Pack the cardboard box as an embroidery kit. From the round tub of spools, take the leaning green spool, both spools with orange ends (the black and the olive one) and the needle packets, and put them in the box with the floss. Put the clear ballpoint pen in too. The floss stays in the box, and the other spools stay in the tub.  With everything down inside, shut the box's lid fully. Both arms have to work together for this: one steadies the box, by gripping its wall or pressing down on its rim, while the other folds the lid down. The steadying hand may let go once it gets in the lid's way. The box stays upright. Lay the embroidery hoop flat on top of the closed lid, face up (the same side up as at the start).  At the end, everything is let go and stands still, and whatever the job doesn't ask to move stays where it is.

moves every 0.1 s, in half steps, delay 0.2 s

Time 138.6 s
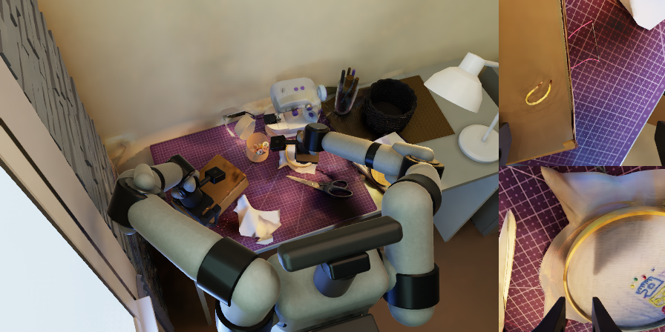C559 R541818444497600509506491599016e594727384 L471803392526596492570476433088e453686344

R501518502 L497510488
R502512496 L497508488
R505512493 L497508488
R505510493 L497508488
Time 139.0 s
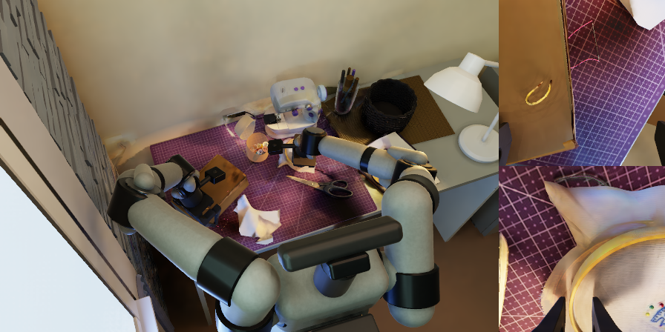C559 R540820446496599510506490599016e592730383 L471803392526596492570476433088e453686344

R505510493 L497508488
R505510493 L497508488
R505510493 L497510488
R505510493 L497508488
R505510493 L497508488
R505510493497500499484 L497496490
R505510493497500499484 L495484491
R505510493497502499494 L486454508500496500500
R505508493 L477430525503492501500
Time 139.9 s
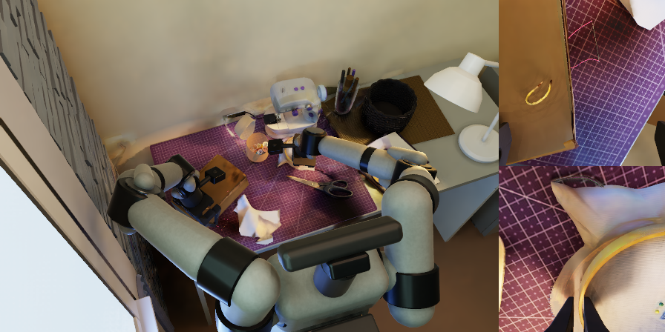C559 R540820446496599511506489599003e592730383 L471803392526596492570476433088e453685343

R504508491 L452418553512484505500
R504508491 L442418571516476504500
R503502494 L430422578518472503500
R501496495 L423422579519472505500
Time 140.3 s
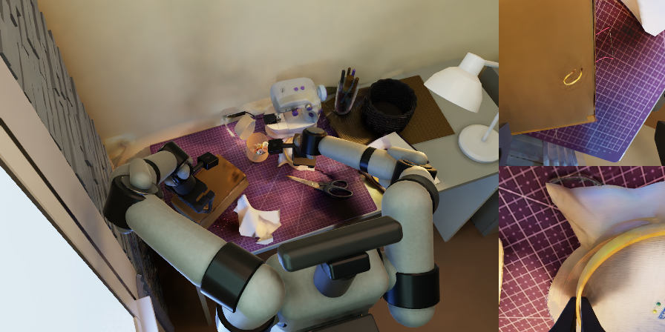C559 R540820446496599511506489599003e592730383 L464789402524597501576482437088e453679341

R500476496 L428424579519472505500
R497458499 L431424580518472503500
R499448505 L433428576518474503500
R505448509 L439432575518476503500
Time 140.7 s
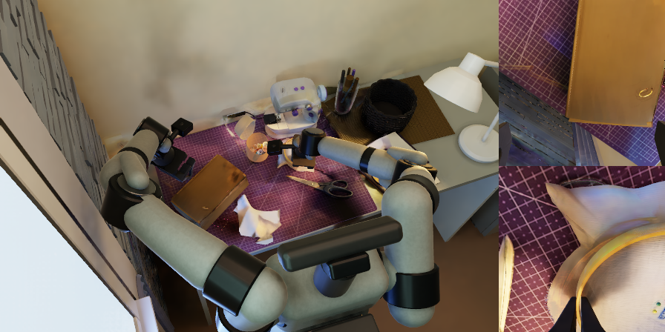C559 R539819445496599510506490599003e593729383 L450775417519597518586493449088e454676340

R505470501 L464452553513484502500
R503488498 L480470533507490500500
R502498496 L494490510
R502498496
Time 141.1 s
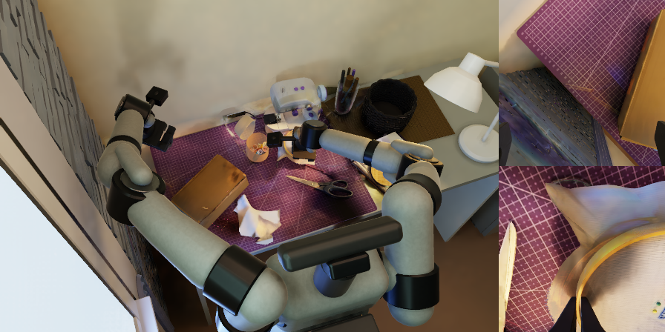C559 R539811446496599512506489599003e594725384 L438762431512594533593501462088e455675342

R502496496 L503502498
R502496496 L502502496
L502502496
hold
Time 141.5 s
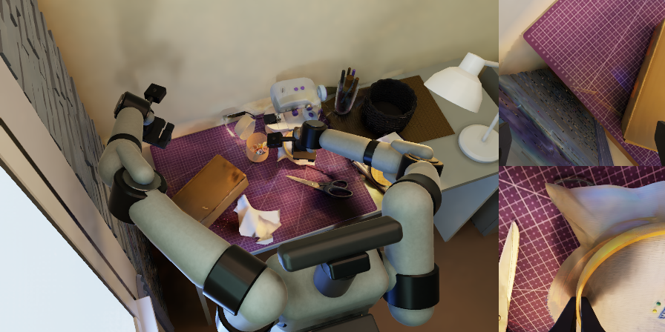C559 R539812446496599511506490599003e594725384 L438762432511594533593502463088e456675343

hold
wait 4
R498480497
R497462495
R477432472
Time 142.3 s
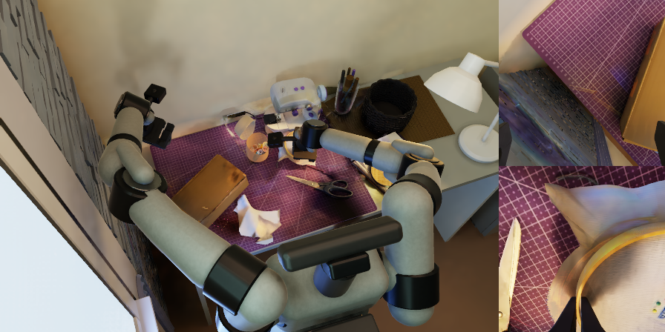C559 R540811445496599509506491599003e595724384 L438762432512594533593501463088e456675343

R461414444
R434420423
R422434421
R405452421
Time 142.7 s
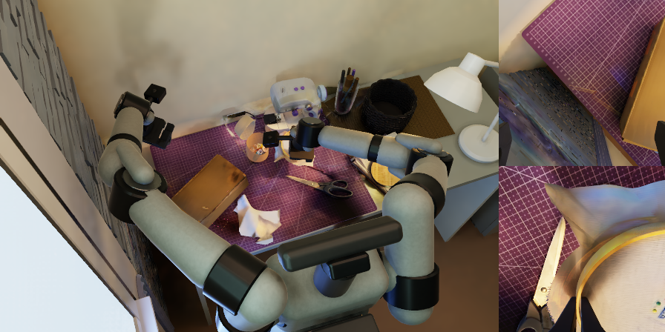C559 R533796434497600508507492599003e596720385 L438762432512594533593501463088e456675343

R388462419
R377472428
R369478433
R367488450
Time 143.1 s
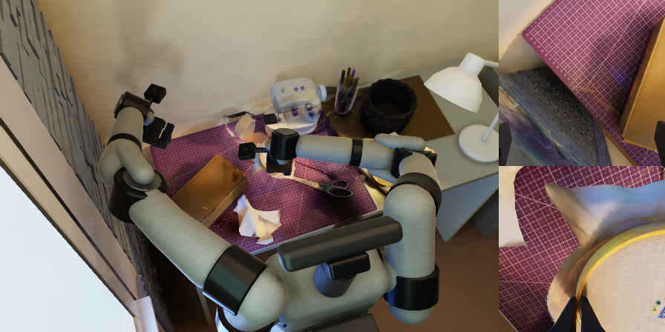C559 R514789417497600508507492599003e584720387 L438762432512594533593501463088e456675343

R361494460505498501498
R360516466
R360534470
R393556483e389486468
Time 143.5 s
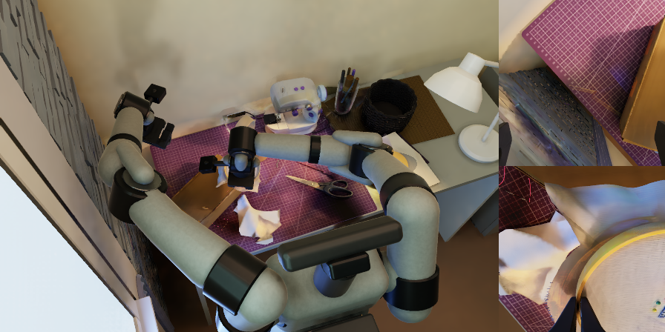C559 R489789408498600509507492599003e562720387 L438762432512594533593501463088e456675343

R426568485e416488468
R466554501
R484540505
R491522496
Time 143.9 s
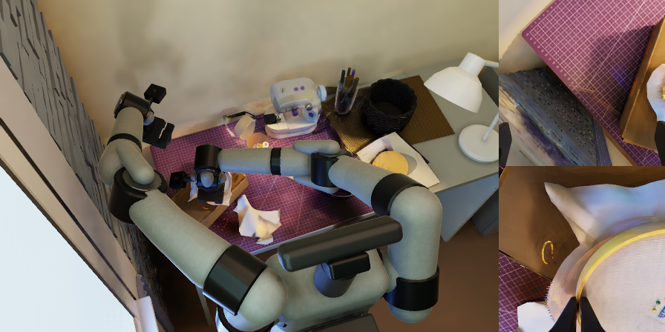C559 R475801406498600509507491599003e545719383 L438762432512594533593501463088e456675343

R493508495
R494502497
R495502499
R495504499
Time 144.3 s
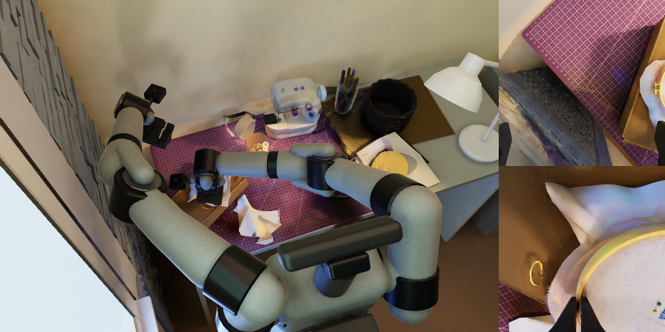C559 R474804406497599510507490599003e543720382 L438762432512594533593501463088e456675343

R495502499
R495502499
hold
hold
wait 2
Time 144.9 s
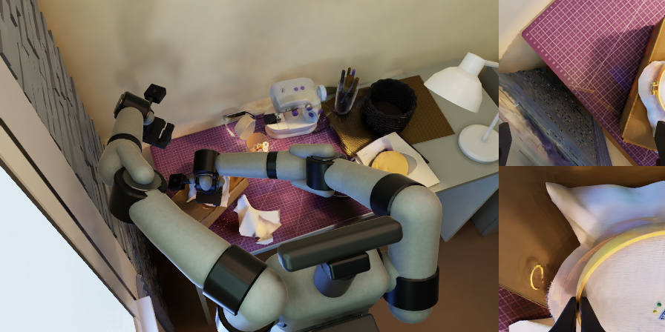C559 R473804406497599510507490599003e542720381 L438762432512594533593501463088e456675343

R499502498500498500516
R499500498500500500516
R501500502502500499512
R503498505
R503498505
R502498503
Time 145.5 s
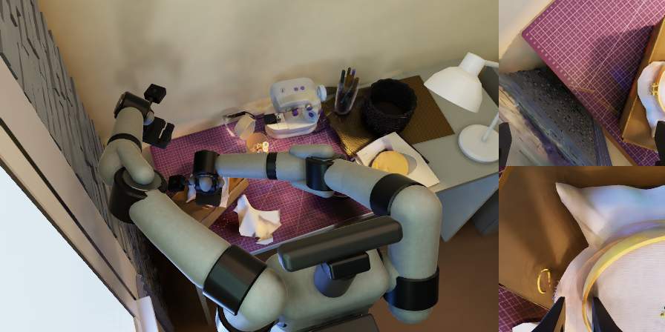C559 R473805405496600509506491599016e542720381 L438762432512594533593501463088e456675343

R502498503
R501488502
R500478500
R510456494
R524438493
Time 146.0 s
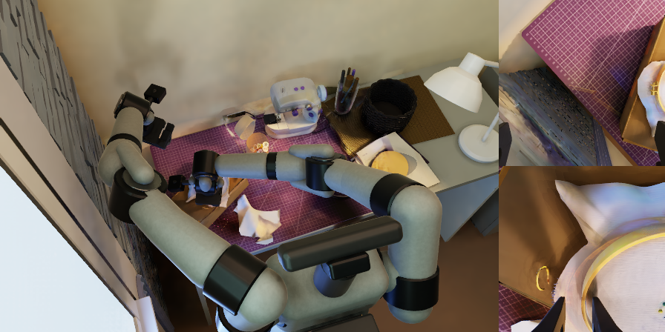C559 R473803405496599510505490599016e544720382 L438762432512594533593501463088e456675343

R540434489e549482525
R549436485e555490523
R543450494
R529470495
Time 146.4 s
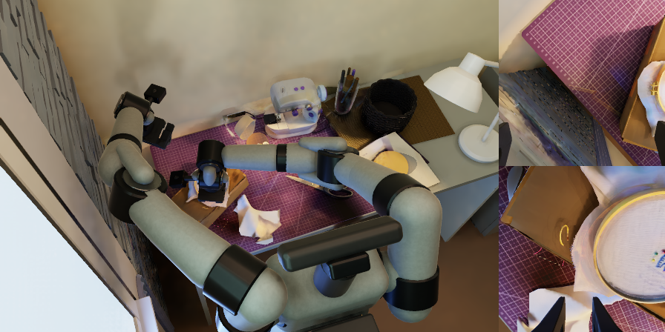C559 R478790401496599510505490599016e550719385 L438762432512594533593501463088e456675343

R518492494
R507500496e506490503
Re501484502
R500498504
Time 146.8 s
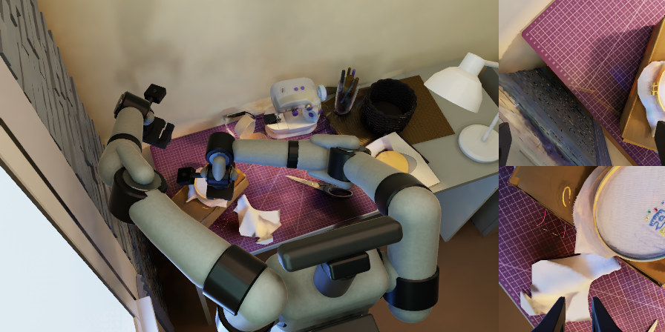C559 R482786400496599510506490599016e555720387 L438762432512594533593501463088e456675343

hold
hold
hold
hold
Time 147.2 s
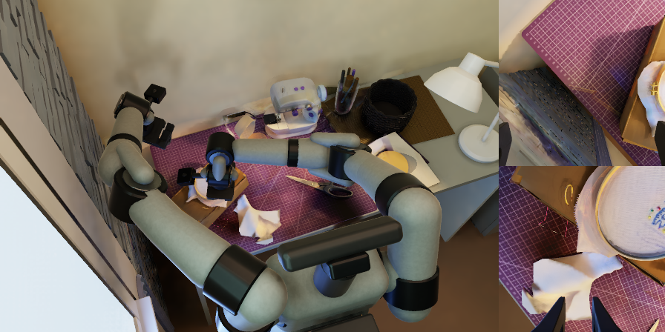C559 R482786400497599510506490599016e555718387 L438762432512594533593501463088e456675343

hold
hold
hold
hold
hold
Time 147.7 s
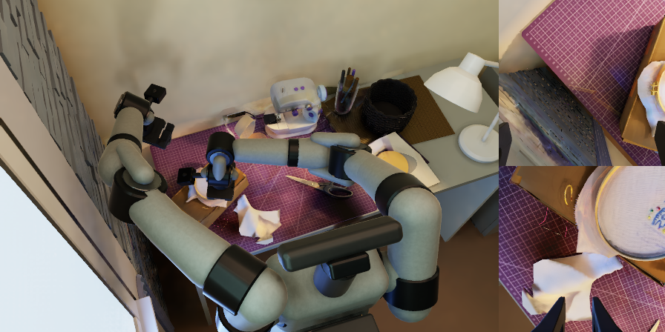C559 R482786400497599510506490599016e555718387 L438762432512594533593501463088e456675343

hold
hold
hold
hold
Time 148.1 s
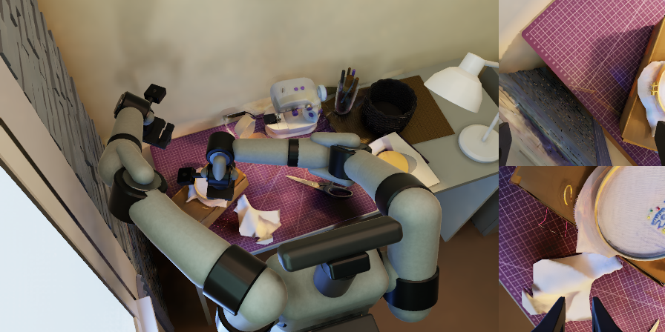C559 R482786400497599510506490599016e555718387 L438762432512594533593501463088e456675343

done
